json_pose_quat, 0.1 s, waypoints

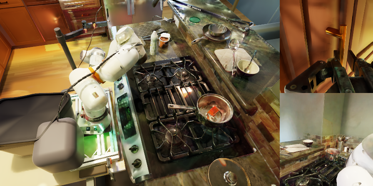R 157 527 68, 69 19 -70, -72 0 -70, 21. Camera 144 -530 1105, 12 58 -80, 98 -20 0
{"arm": {"position": [0.157, 0.527, 0.068], "rotation": [0.328, -0.678, 0.625, -0.203], "gripper": 0.021}}

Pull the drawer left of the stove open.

{"arm": {"position": [0.107, 0.531, 0.064], "rotation": [0.296, -0.693, 0.636, -0.166], "gripper": 0.020}}
